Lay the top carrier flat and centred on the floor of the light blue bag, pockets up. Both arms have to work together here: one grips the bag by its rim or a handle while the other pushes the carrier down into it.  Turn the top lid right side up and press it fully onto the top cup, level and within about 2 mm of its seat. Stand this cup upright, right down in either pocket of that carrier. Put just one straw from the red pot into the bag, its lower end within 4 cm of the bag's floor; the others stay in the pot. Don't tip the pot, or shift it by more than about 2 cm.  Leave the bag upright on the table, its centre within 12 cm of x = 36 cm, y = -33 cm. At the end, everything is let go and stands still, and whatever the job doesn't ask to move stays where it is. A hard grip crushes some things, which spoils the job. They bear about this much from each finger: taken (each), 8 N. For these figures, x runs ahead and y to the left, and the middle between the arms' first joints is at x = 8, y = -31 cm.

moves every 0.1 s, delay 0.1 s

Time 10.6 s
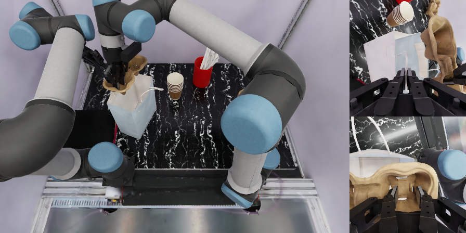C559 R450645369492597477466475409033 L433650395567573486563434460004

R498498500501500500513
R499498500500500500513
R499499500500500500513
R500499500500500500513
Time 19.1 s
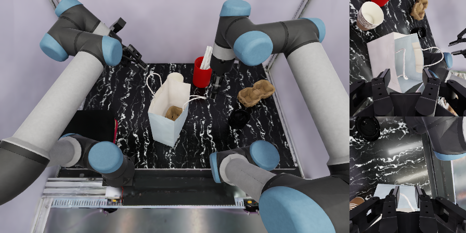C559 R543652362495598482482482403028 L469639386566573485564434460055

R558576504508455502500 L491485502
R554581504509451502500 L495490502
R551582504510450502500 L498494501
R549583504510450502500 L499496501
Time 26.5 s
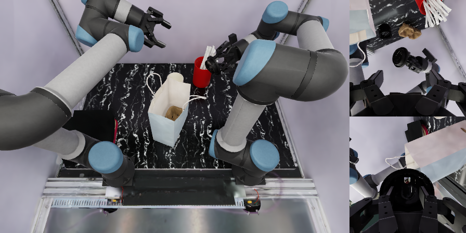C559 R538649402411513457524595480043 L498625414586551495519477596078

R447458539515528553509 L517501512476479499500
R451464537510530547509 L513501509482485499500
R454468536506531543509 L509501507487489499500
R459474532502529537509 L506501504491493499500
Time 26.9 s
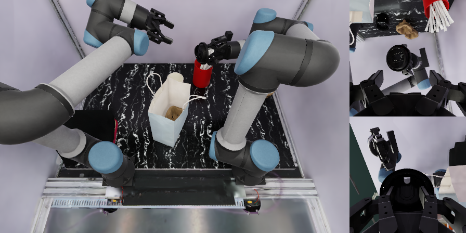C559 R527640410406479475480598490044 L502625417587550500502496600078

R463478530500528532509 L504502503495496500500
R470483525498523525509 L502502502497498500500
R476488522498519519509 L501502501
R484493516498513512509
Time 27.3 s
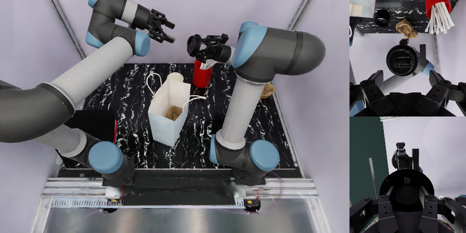C559 R519635415411456492456590497044 L502625418587550501499500600078

R490497511498508507509
R494499506499504504509
R497500503499502502509
R498500501500501501509
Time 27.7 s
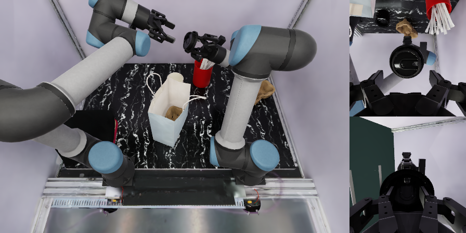C559 R517634418413450499450587499044 L503626418587550501499500600078

R499500501500500500509
R499500500500500500509
R500500500500500500509
R500500500500500500509
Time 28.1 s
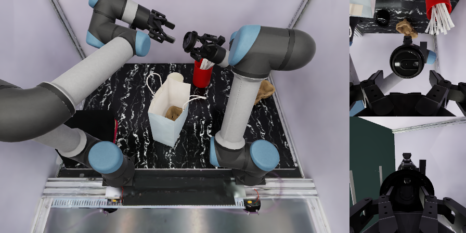C559 R517634418413450499450587499044 L503626418587550501499500600078

R500500500500500500509
R500500500500500500509
R500500500500500500509 L503502500
R500500500500500500509 L507504500
R500500500500500500509 L515508501
R500500500500500500509 L523513501
R500500500500500500509 L527515502
R500500500500500500509 L528516502
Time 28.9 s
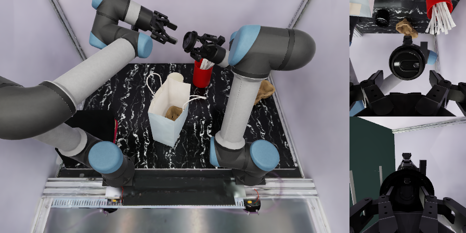C559 R517634418413450499450587499044 L506628418587550501499500600078

R500500500500500500509 L527515501
R500500500500500500509 L526515501
R500500500500500500509 L522512501
R500500500500500500509 L518510501
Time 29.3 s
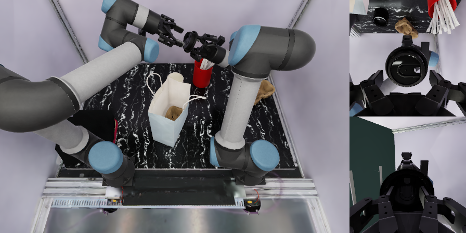C559 R517634418413450499450587499044 L513631418587550501499500600078

R500500500500500500509 L512507500
R500500500500500500509 L507504500
R500500500500500500509 L504502500
R500500500500500500509 L502501500
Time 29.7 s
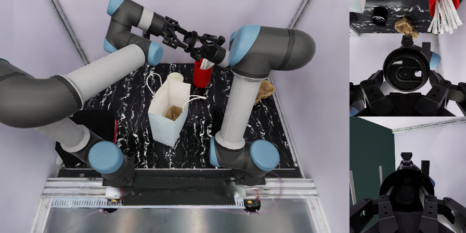C559 R517634418413450499450587499044 L515633418587550501499500600078

R500500500500500500509
R500500500500500500509
R500500500500500500509
R500500500500500500509 L500500501500500500479
R500500500500500500509 L500500501500500500479
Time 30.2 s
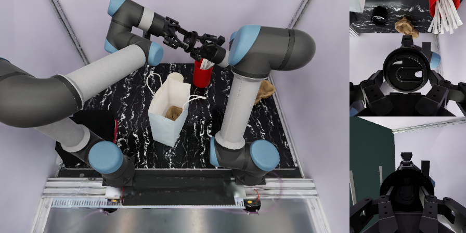C559 R517634418413450499450587499044 L516633418587550501499500600078

R500500500500500500509 L500500500500500500479
R500500500500500500509
R500500500500500500509 L500499500500500500488
R500500500500500500508 L500499500500500500492
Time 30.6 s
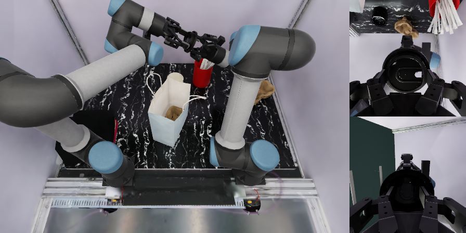C559 R517634418413450499450587499044 L516633418587550501499500600065

R500500500500500500508 L500499500500500500492
R500500500500500500508 L500499500500500500492
R500500500500500500508
R500500500500500500508
R500500500500500500508
R500500500500500500508
R500500500500500500493
R500500500500500500493
R500500500500500500493
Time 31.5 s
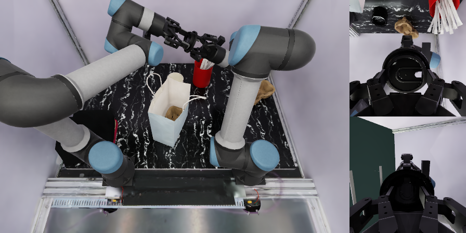C559 R517634418413450499450587499044 L516633418587550501499500600065

hold
R500500500500500500495
hold
hold
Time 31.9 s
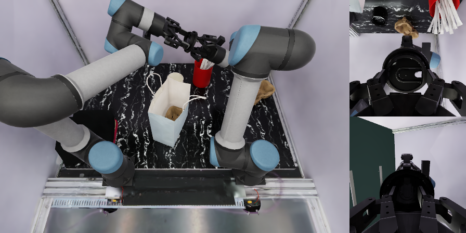C559 R517634418413450499450587499037 L516633418587550501499500600065

hold
L500500500
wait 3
R505503500 L495497500
R509505500 L490494500
R518510501499499499500 L482491500501502501490
R525514503498498497500 L475487500502503501490
R526514509493491489500 L477493499507512505490
R524512515488485481500 L481499499512520509490
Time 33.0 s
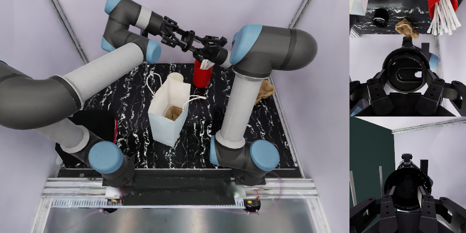C559 R521636418413451498451587497037 L512632418586551499501500600065

R520510519482480473500 L485508499518530513490
R515507518483483474500 L490508499515526511490
R514506520480482470500 L492513499518531514490
R511504518484486475500 L494510500513523510490
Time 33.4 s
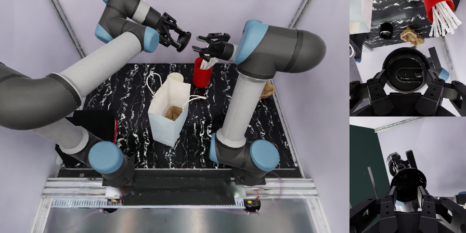C559 R525639422406468489471593479037 L509633418579560489523488597065

R512505520479485470500 L494513500516528513490
R512505520477486467500 L493516500518533515490
R510504517479488470500 L495514500515527512490
R511505519475490465500 L494516501518532514490
